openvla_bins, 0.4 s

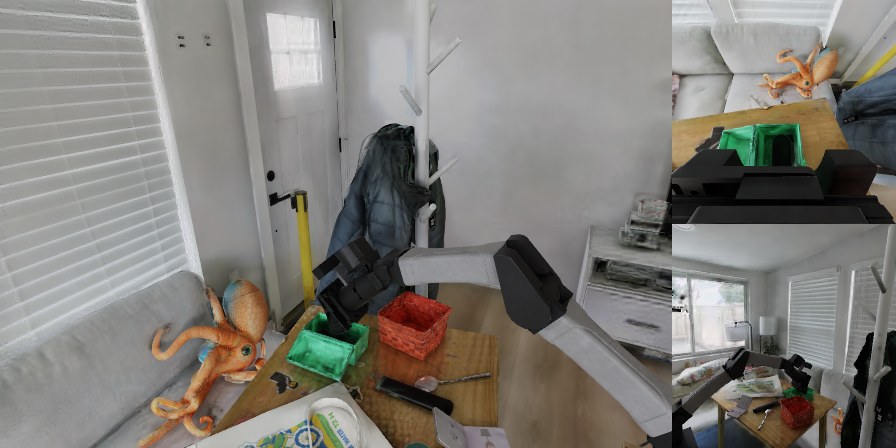R 7 245 930, -56 53 64, 53 -36 77, 40. Camera 623, -6 -93 -36

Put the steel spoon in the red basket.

127 80 108 135 123 136 94
